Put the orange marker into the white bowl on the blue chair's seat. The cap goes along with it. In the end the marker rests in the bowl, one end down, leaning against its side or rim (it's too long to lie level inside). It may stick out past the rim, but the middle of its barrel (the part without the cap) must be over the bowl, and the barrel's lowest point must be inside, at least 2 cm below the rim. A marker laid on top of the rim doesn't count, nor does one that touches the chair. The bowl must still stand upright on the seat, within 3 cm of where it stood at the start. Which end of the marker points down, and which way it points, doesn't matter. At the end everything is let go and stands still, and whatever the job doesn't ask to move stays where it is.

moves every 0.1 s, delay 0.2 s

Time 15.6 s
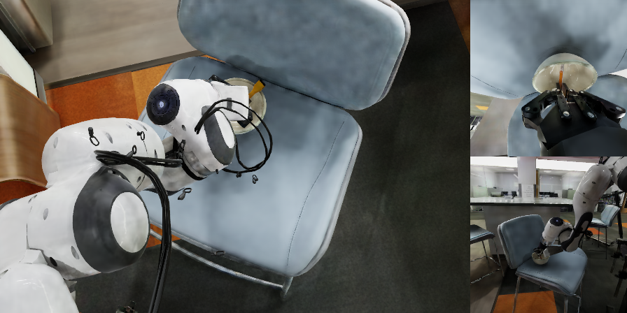C575 R505802365541585534436500577008e448670273

hold
hold
R500499500500500500524
R500499500500500500524
R500499499500500500523
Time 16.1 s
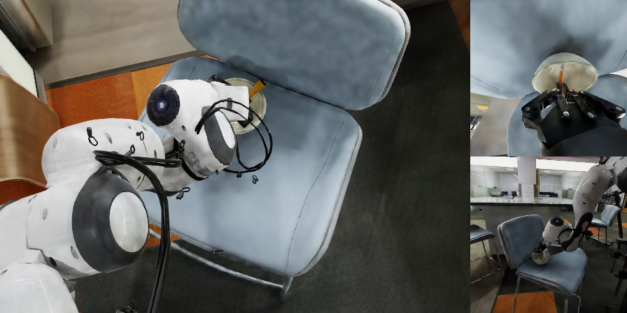C575 R506802366541585534437500577009e448670273

R499499499499500500515
R496492496499500500506
R493484494
R488469489
R484455484
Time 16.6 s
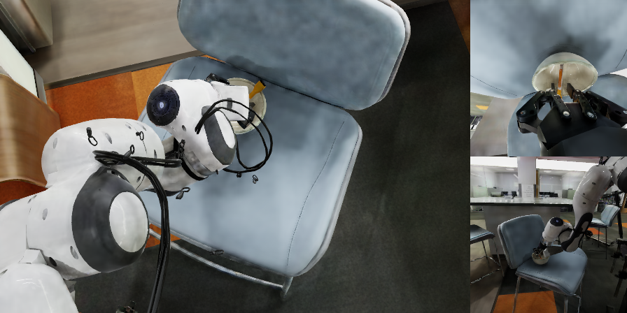C575 R505802366541585534436500577033e448669272

R482440479
R480431475
R483436474498501502500
R486446473496500502500
R491466474495500501500
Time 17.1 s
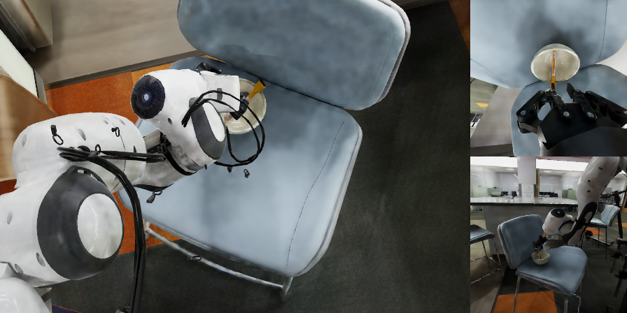C575 R501786366542583537436498577033e443658270

R495482476495499501500
R497493480495499500500
R498498483495498500500
R498498487495498499500
R498497489495498499500
